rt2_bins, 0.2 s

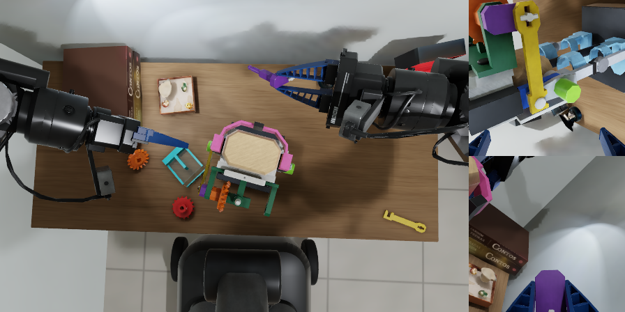R 449 -57 337, 19 96 -18, 71 -1 71, 21. L 355 138 269, -15 -83 -53, 21 50 -84, 77. Camera 292 5 858, 6 4 -100, 1 -100 -4

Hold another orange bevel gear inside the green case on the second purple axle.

0 128 128 128 128 128 128 237 123 138 118 138 108 109 58
